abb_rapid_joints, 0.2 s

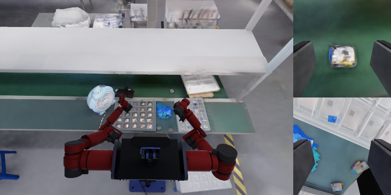R joints 143 -101 53 79 29 -125 -68, 388 -259 102, 0 -1 -100, -89 -46 1, 56. L joints -120 -112 114 -51 33 43 -36, 680 199 60, 76 -11 -64, -15 -99 -1, 57. Camera -99 12 1324, 48 0 -88, 1 -100 0
T_ROB_R: MoveAbsJ [142.8,-100.9,52.6,79.2,28.6,-125.4,-68.2], vmax, fine, tool0;
T_ROB_R: g_MoveTo 55.8;
T_ROB_L: MoveAbsJ [-119.8,-112.5,114.0,-51.1,33.1,43.2,-36.5], vmax, fine, tool0;
T_ROB_L: g_MoveTo 57.5;

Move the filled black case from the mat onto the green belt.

Stop;
